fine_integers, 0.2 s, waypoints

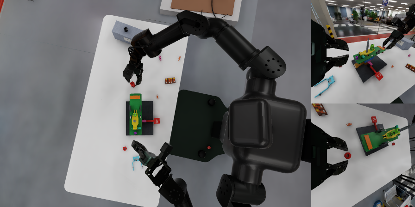R 555 -162 56, 9 49 -87, 99 -17 0, 42. L 449 183 168, 66 -39 -65, -63 18 -75, 17. Camera 368 57 1193, 2 -11 -99, -98 -22 1
55537,-16187,5580,-21020,-17789,-5631,4156,44909,18325,16844,-14544,21157,-10749,1743

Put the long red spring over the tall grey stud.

55599,-15964,5469,-21017,-17756,-5665,4168,44913,18329,16847,-14554,21153,-10764,1698
